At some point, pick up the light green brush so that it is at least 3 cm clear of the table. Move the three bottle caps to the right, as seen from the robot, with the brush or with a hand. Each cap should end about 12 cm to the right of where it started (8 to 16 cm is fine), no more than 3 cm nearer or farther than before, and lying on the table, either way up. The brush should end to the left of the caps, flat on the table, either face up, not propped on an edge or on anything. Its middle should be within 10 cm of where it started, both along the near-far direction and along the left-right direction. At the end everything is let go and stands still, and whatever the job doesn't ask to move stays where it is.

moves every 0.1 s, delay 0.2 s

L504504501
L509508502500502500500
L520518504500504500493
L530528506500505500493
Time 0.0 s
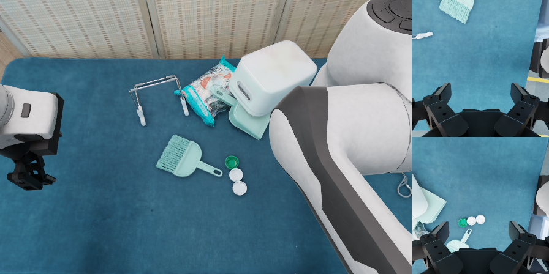C568 R546638304500600495509496401085e555550190 L423634297500600500506500400085e431551178

L531531505499505500494
L535536505499505499493
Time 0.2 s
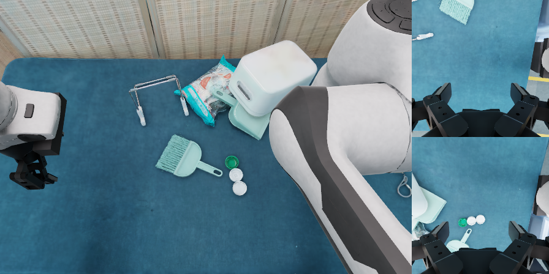C568 R546638304500600495509496401085e555550190 L426636297500600501503501400078e431551179

L537537506498504499494
L540539507499504499494
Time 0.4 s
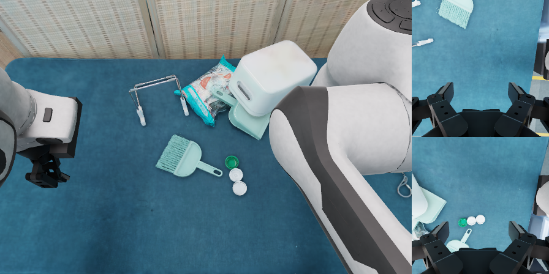C568 R546638304500600495509496401085e555550190 L431641299499600501499501400074e430550181

L532532505498503499500
L533533505498503499494
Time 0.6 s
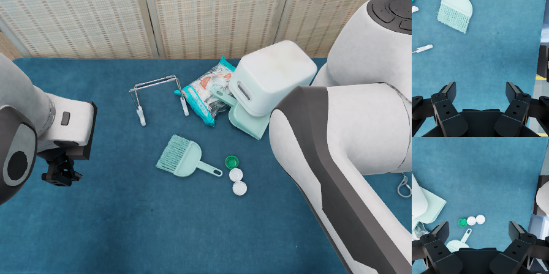C568 R546638304500600495509496401085e555550190 L435644300499600501497501400072e430549183

L535533506498503499494
L539536507499503499494
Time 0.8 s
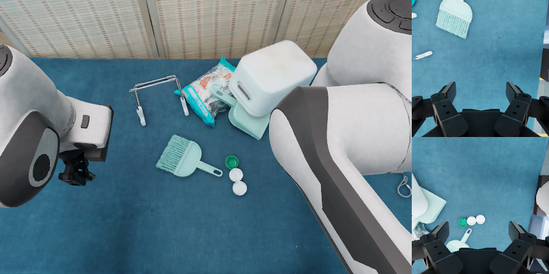C568 R546638304500600495509496401085e555550190 L439648300499600501494501400071e430548186

L532531504
L534533504498503499494
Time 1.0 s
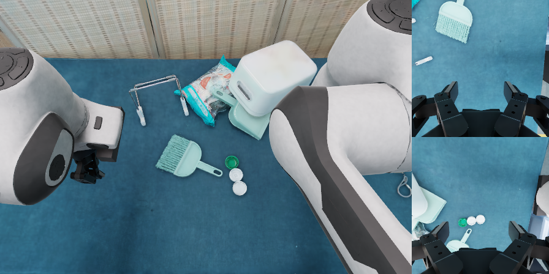C568 R546638304500600495509496401085e555550190 L444651302499600501492501400066e430546190

L535534504498503499494
L539536505499504498495
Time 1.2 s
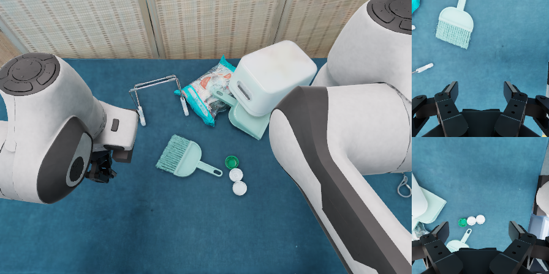C568 R546638304500600495509496401085e555550190 L449656303499600501489501401062e430545195

L533530504499502499500
L534532504498502499494
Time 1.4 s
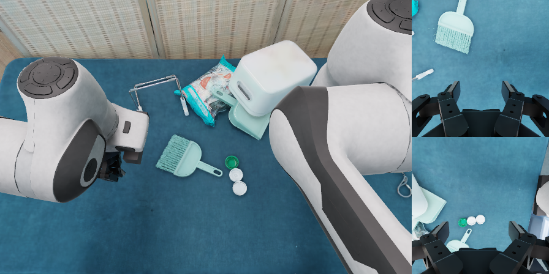C568 R546638304500600496509496401085e555550190 L454660304499600501487501401059e431544199

L536533505498503499494
L540535507498504499494
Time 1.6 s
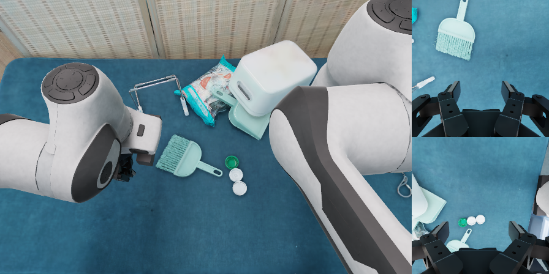C568 R546638304500600496509496401085e555550190 L457663304499600501485501401059e432544202

L534529506498502498500
L536531507498503499494
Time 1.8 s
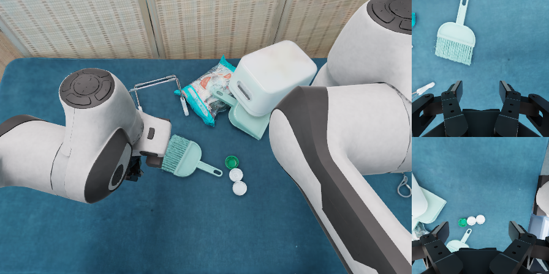C568 R546638304500600496509496401085e555550190 L461666305499600502483502401053e432543206

L537532508498503499494
L541535509498504499494
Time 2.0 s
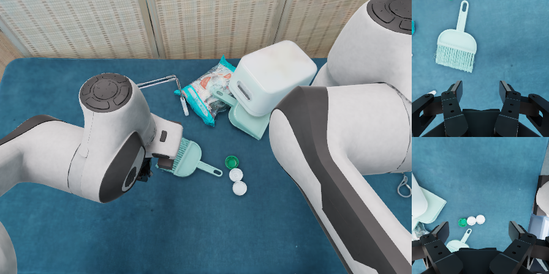C568 R546638304500600496509496401085e555550190 L466671306500600502480501402050e434543213

L533530507498503499500
L534532508498504500494
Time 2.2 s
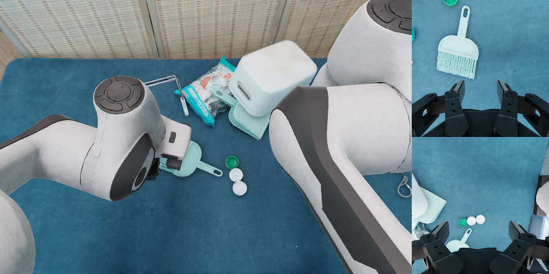C568 R546638304500600496509496401085e555550190 L470673307500600502479502402047e435543217

L534535509499504501494
L538538510499505501494
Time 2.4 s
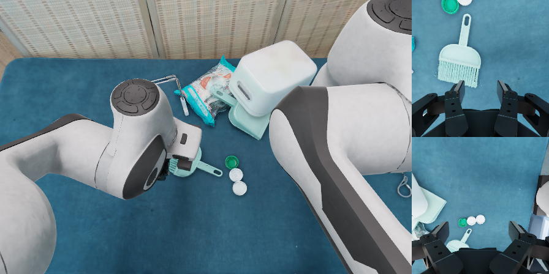C568 R546638304500600496509496401085e555550190 L474677308501600501477501403046e436543222

L532532507499504500500
L533535507498505500500
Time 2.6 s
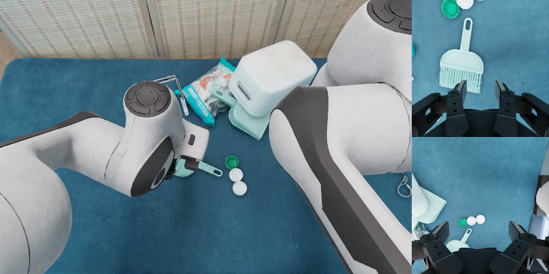C568 R546638304500600496509496401085e555550190 L478681309500600502474501403041e437544228

L533537508498506500500
L534538508499506500500
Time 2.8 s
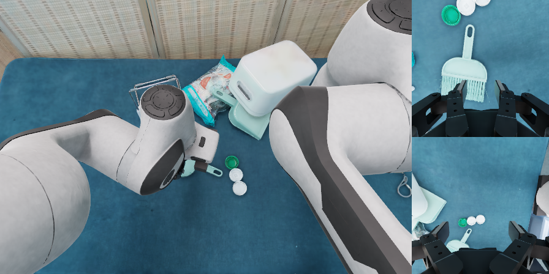C568 R546638304500600496509496401085e555550190 L483686310500600501471501404041e439546235

L530534506499505499500
L525534505499505499500
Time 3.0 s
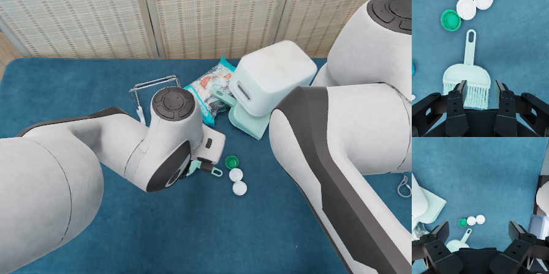C568 R546638304500600496509496401085e555550190 L487690311500600501467501405041e441548241

L519531505499505500500
L515529505499504500500
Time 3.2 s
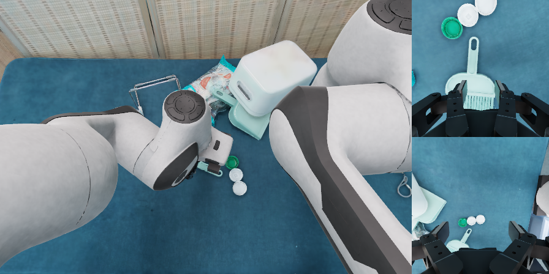C568 R546638304500600496509496401085e555550190 L490693311500600501465501406041e442549244

L513526505499504500500
L511523504500503500500
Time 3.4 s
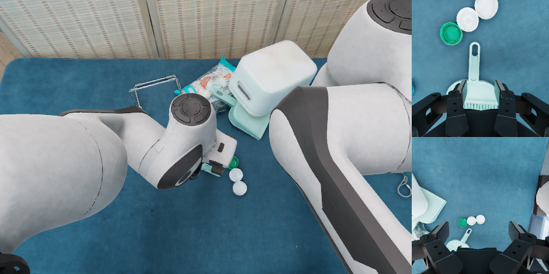C568 R546638304500600496509496401085e555550190 L492697312500600500463500407041e443551248

L509520504
L508518503500502500500
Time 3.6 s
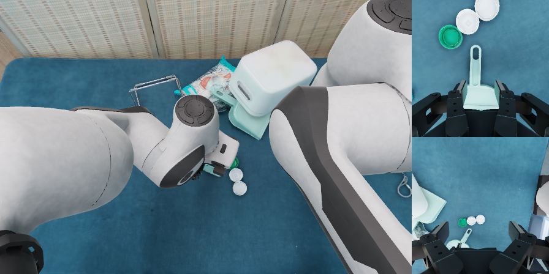C568 R546638304500600496509496401085e555550190 L493699312500600500461500408041e443552251

L508517503
L508516503500502501500
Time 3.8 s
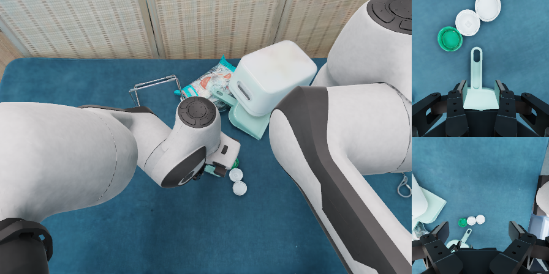C568 R546638304500600496509496401085e555550190 L494701312501600500460500408041e444553253

L508516504500502501500
L507514503
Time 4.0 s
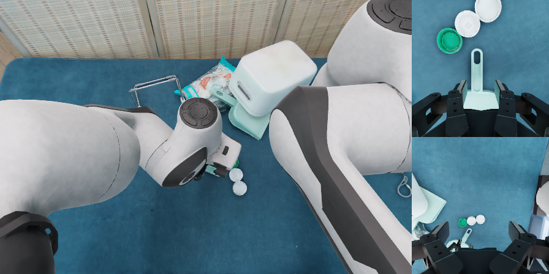C568 R546638304500600496509496401085e555550190 L494702312500600500459500409041e445554254

L505512503
L504510502
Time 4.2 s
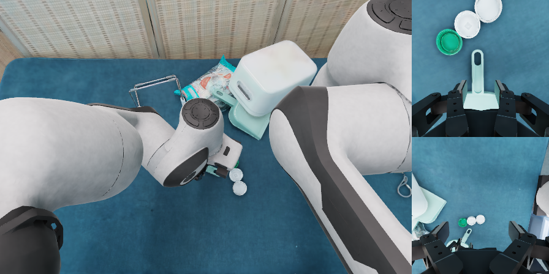C568 R546638304500600496509496401085e555550190 L495703313500600500458500409041e445555255

L503509502
L503508502
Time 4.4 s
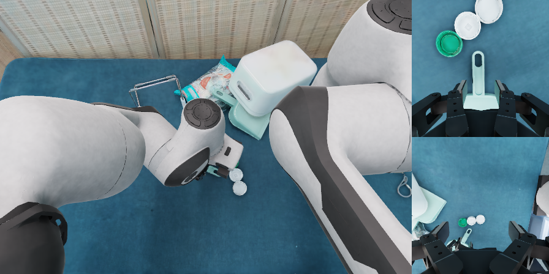C568 R546638304500600496509496401085e555550190 L495704313500600499457499409041e445555255

L503508502
L503508502
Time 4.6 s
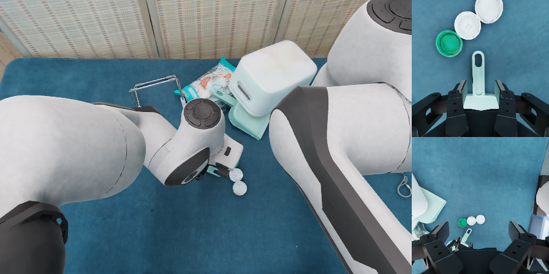C568 R546638304500600496509496401085e555550190 L495704313500600500457500409041e446555255

L503506501
L502504501
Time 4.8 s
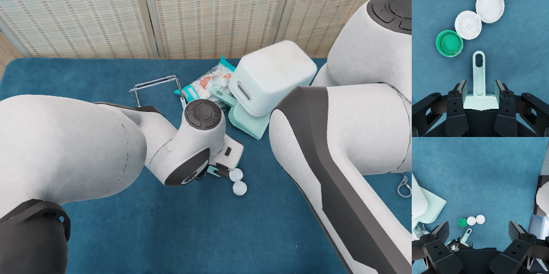C568 R546638304500600496509496401085e555550190 L496705313500600500458500409041e446556256

hold
hold
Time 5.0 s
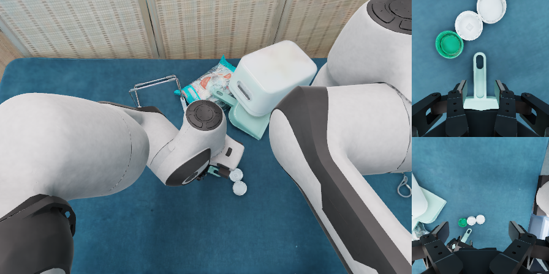C568 R546638304500600496509496401085e555550190 L496706313500600500458499409041e446557257

L499497500
L499497500
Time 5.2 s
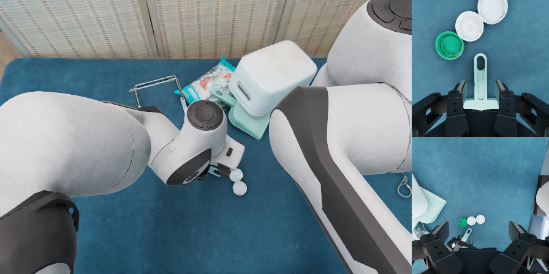C568 R546638304500600496509496401085e555550190 L496706314500600500458500409041e447557258

L499497499
L498497499
L498498499
L498498499
L498498499
L498498499
L498498499
L498498499
L498498499
L498498499
L498498499
L498499498
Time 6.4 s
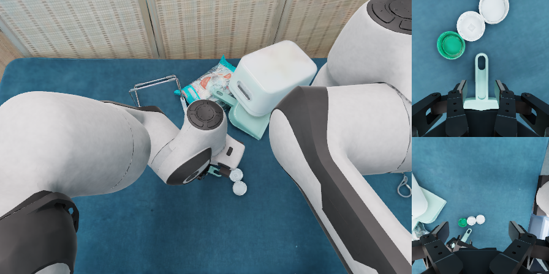C568 R546638304500600496509496401085e555550190 L496706314500600500458500409041e447557258

L498500498
L498500498
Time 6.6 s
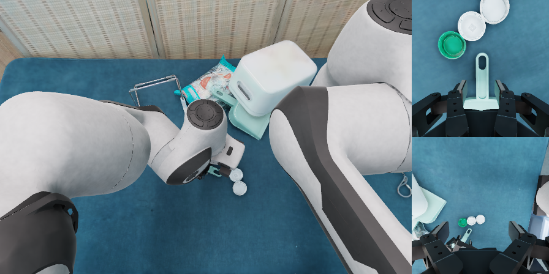C568 R546638304500600496509496401085e555550190 L496706314500600500458500409041e447557257

L498500498
hold
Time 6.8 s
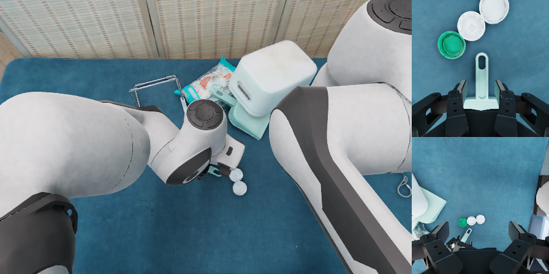C568 R546638304500600496509496401085e555550190 L496706313500600500458500409041e446557257

L499502500
L499505501
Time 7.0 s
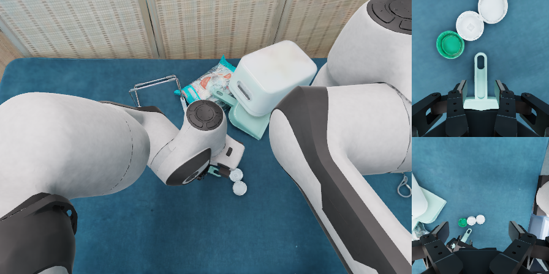C568 R546638304500600496509496401085e555550190 L496706313500600500458500409041e446557257

L500508502
L500511502
L501511502500499499500
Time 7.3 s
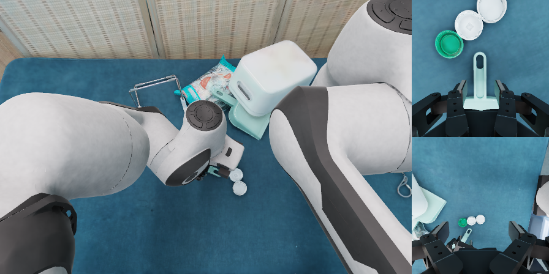C568 R546638304500600496509496401085e555550190 L495706313499600500458500409041e446557257

L503512502
L505513502
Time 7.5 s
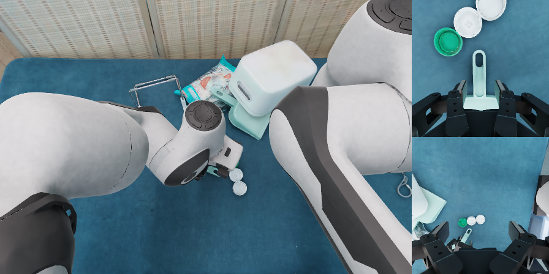C568 R546638304500600496509496401085e555550190 L495706313499600500458499409041e446557257

L506513502
L507513502
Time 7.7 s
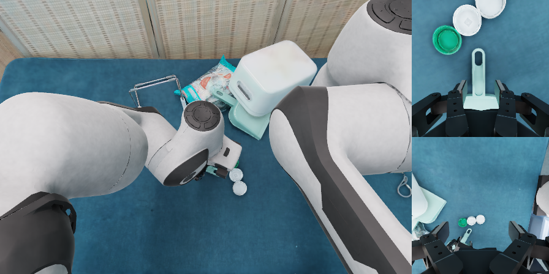C568 R546638304500600496509496401085e555550190 L494706313499600500458499409041e446557257

L507512502
L507512502
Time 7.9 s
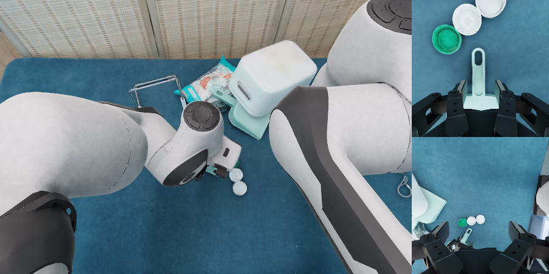C568 R546638304500600496509496401085e555550190 L494707313499600500458499409041e446557257

L507511502
L507511502
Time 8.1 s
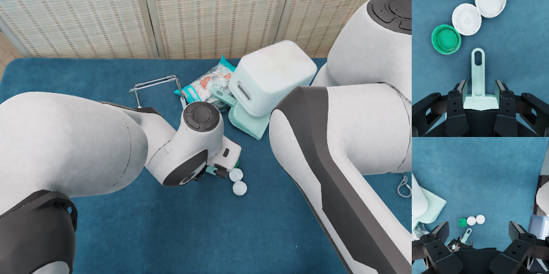C568 R546638304500600496509496401085e555550190 L494707313499600500458500409041e446557258

L506510502
L505507502
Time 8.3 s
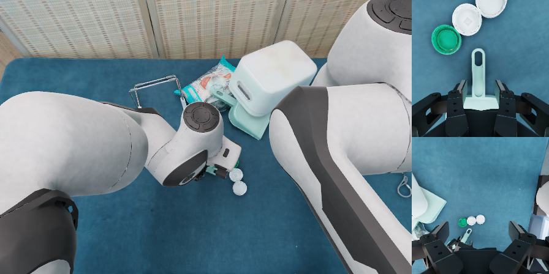C568 R546638304500600496509496401085e555550190 L494708313500600500459500409041e447557258

L505504504
L504500505
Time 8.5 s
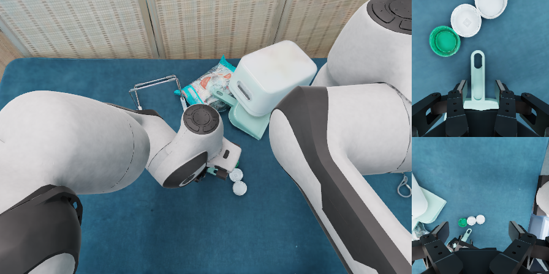C568 R546638304500600496509496401085e555550190 L495710313500600500459500409041e447558259

L503498504
L501498502
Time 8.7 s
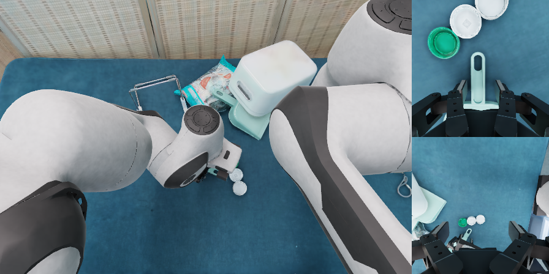C568 R546638304500600496509496401085e555550190 L496710313501600500459500409041e447559260

L499498500
L498499499
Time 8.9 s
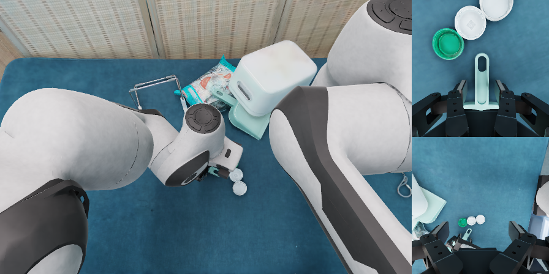C568 R546638304500600496509496401085e555550190 L496710314501600500459500409041e448559260

L498499498
L498499498
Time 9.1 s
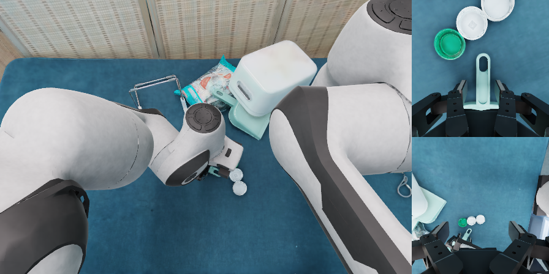C568 R546638304500600496509496401085e555550190 L496710314501600500459500409041e448559260

L498499498
L498499498
L498499498
L498499499
L499499499
hold
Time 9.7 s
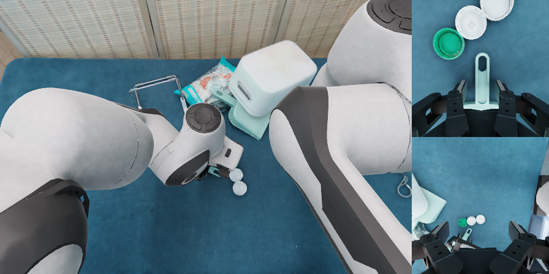C568 R546638304500600496509496401085e555550190 L496710314500600500459500409041e448559260

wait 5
L499499500500500500460
L499499500500500500460
